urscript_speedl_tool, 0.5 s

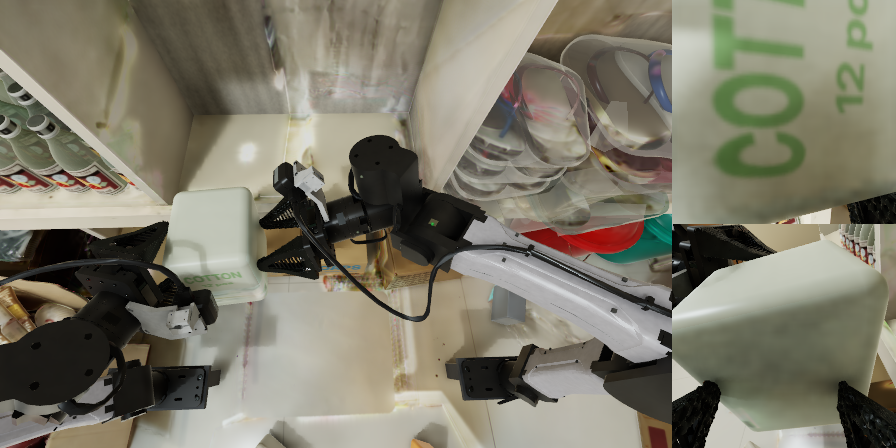R -92 397 146, -95 22 -23, -13 40 91, 80. L -214 384 126, 23 44 87, 2 89 -45, 84. Camera 1038, 1 92 40, 100 -1 0

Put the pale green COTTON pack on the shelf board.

speedl(in_tool([0.063, 0.053, 0.007, -0.04, 0.07, 0.01]), a=5) # right
rq_move(36) # right
speedl(in_tool([-0.045, -0.078, 0.032, 0.05, 0.04, 0.01]), a=5) # left
rq_move(30) # left
